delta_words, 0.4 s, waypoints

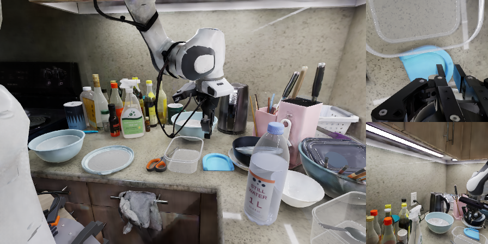R 93 287 632, 5 99 12, 31 -13 94, 19. Camera 400, 0 36 93, 100 0 0

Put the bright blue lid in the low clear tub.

R right 38 down 27 away 10 tipaway 1 cw 2 close 1
